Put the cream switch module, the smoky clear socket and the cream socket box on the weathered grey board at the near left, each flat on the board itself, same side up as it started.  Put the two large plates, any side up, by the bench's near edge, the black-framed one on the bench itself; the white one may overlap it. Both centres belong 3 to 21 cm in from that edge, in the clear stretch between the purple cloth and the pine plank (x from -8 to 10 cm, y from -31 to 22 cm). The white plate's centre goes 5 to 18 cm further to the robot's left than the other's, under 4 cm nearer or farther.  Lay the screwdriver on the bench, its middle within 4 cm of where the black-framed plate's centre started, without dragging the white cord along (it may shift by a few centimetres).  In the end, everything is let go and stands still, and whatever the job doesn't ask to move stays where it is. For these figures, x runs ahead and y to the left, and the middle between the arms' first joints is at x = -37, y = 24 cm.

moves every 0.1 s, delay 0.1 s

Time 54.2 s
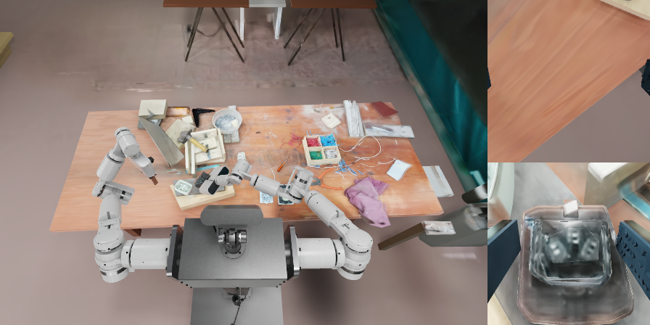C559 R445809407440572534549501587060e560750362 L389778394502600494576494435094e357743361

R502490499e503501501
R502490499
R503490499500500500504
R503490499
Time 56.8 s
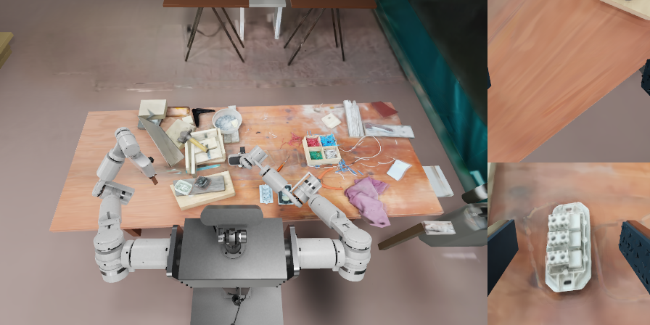C559 R502810449492577564599500511063e564757360 L389778394502600494576494435094e357743361

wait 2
R500504501
R500508503
R499511503
R499511503
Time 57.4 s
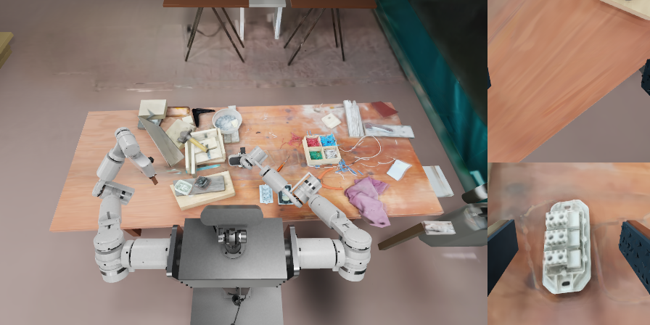C559 R502812450493577564599500511063e564757360 L389778394502600494576494435094e357743361

R499512504
R499512504
R499511504e498494503
R499511504e498493503
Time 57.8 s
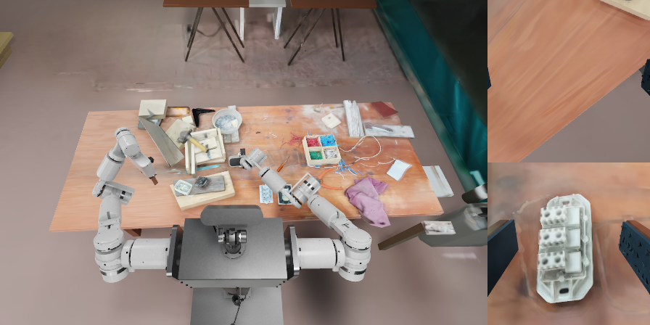C559 R502818451493577563599500511063e563757359 L389778394502600494576494435094e357743361

R500511505
R499512504
R499512503
R499511503
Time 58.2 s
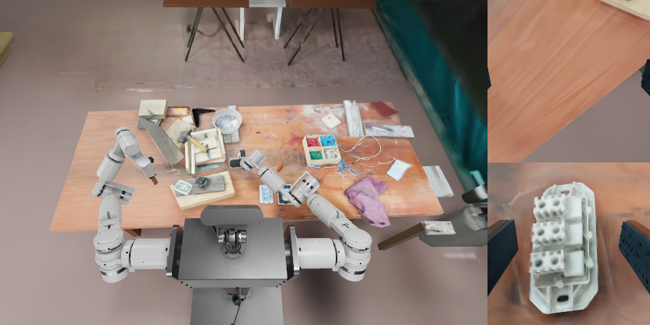C559 R502823453493577563599500511063e562755360 L389778394502600494576494435094e357743361

R499511504
R499511504
R499510503
R499508503
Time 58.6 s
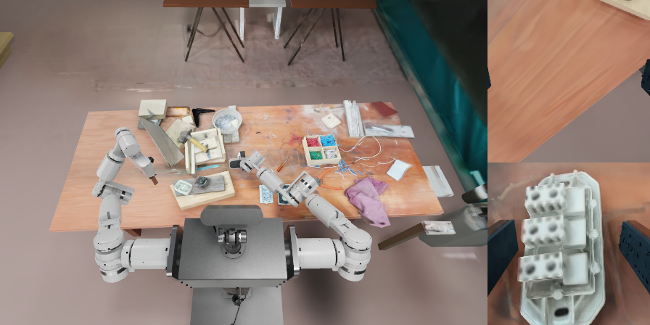C559 R502828454493577563599500511063e559754359 L389778394502600494576494435094e357743361

R500505502
R499503501
R499502501500501500460e496494501
R499500501500501500460
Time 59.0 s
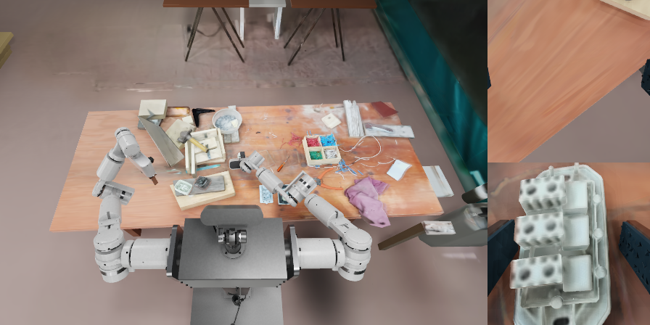C559 R502830455493577563599500511058e557752359 L389778394502600494576494435094e357743361

R500500500500500500460
R500500500500500500460
R500499501500500500460
R500499500500500500460
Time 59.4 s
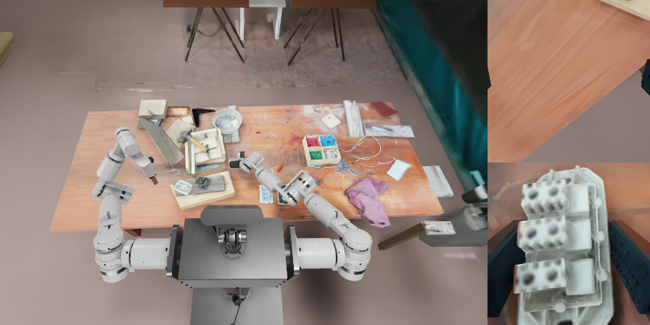C559 R502830455493577564599500510047e556751359 L389778394502600494576494435094e357743361

R500497500
R500494500
R500491499
R500488499
